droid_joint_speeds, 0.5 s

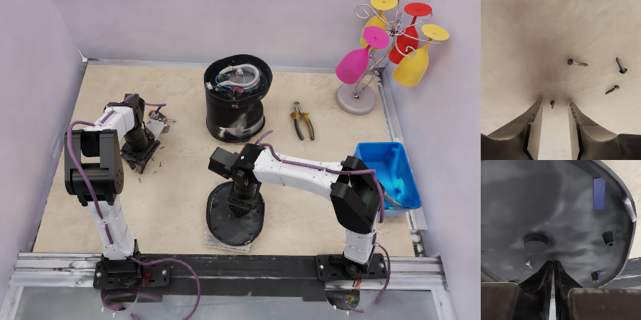R joints 58 110 82 -63 0 79, 151 9 62, -1 -1 -100, -35 -94 1, 4. L joints 1 114 76 -53 1 30, 325 322 13, -1 -1 -100, -51 -86 1, 25. Camera -146 61 956, 46 -6 -88, -4 -100 5

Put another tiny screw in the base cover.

[-0.02, -0.05, 0.03, -0.05, 0.01, -0.02, 0.78, 0.00, 0.01, 0.04, -0.03, -0.01, 0.01, 1.00]
